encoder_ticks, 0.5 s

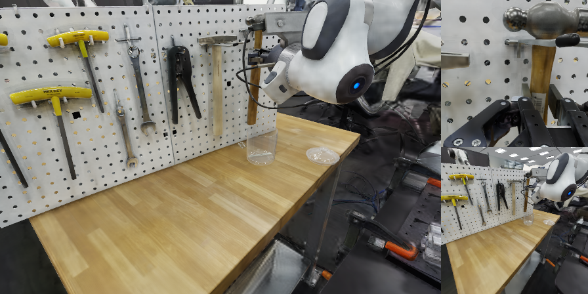R joints 3 13 8 -151 -147 101 -11, 587 -23 291, 93 -37 3, -37 -93 -1, 24. Camera 116 529 395, 66 -57 -49, -66 -75 -3
2083,2201,2135,331,376,3201,1925,24

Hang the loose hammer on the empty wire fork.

2073,2208,2140,338,374,3210,1919,0
